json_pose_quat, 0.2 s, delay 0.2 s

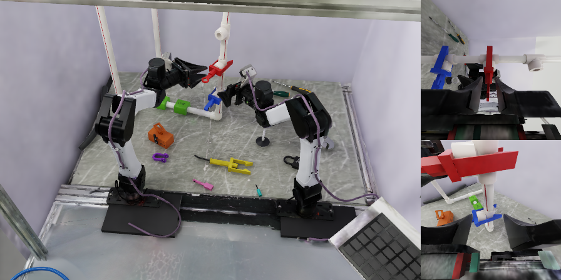R 414 -3 204, 68 73 2, 73 -68 -4, 80. L 392 91 301, 69 -72 -2, -1 -4 100, 32. Camera -740 -45 1165, 67 7 -74, 9 -100 -1
{"right": {"position": [0.414, -0.003, 0.204], "rotation": [0.298, -0.645, -0.266, -0.651], "gripper": 0.080}, "left": {"position": [0.392, 0.091, 0.301], "rotation": [0.644, 0.669, 0.252, 0.273], "gripper": 0.032}}

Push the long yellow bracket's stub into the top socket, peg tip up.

{"right": {"position": [0.355, -0.021, 0.174], "rotation": [0.308, -0.649, -0.346, -0.604]}, "left": {"position": [0.387, 0.110, 0.303], "rotation": [0.647, 0.674, 0.238, 0.266]}}
